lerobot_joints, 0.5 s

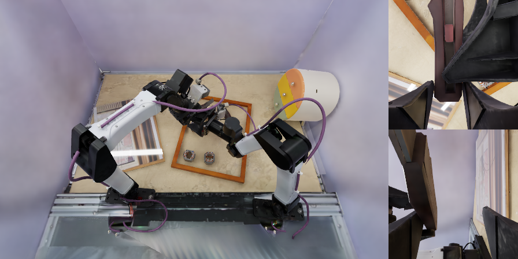R joints 41 115 43 71 -18 87, 314 81 151, 52 85 -3, 2 -5 -100, 72. L joints -33 90 82 -53 5 11, 300 102 191, 35 -33 -88, -71 -71 -1, 36. Camera -118 30 856, 48 4 -88, 9 -100 0
{"right_j1.pos": 41.3, "right_j2.pos": 115.0, "right_j3.pos": 42.9, "right_j4.pos": 71.4, "right_j5.pos": -17.7, "right_j6.pos": 86.9, "right_grip.pos": 83, "left_j1.pos": -32.9, "left_j2.pos": 90.1, "left_j3.pos": 82.1, "left_j4.pos": -52.7, "left_j5.pos": 4.8, "left_j6.pos": 10.8, "left_grip.pos": 41}

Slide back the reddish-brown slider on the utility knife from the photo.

{"right_j1.pos": 37.6, "right_j2.pos": 111.9, "right_j3.pos": 39.8, "right_j4.pos": 72.1, "right_j5.pos": -13.1, "right_j6.pos": 87.6, "right_grip.pos": 83, "left_j1.pos": -31.8, "left_j2.pos": 87.8, "left_j3.pos": 77.4, "left_j4.pos": -51.4, "left_j5.pos": 8.8, "left_j6.pos": 17.6, "left_grip.pos": 0}
